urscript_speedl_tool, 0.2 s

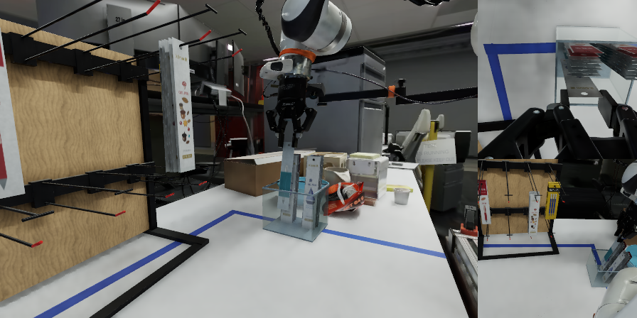R 130 47 645, -11 99 -13, 81 1 -59, 33. Camera 267, 0 13 99, 100 2 0

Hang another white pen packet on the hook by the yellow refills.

speedl(in_tool([-0.038, 0.004, -0.214, 0.01, 0.00, 0.06]), a=5)
rq_move(253)
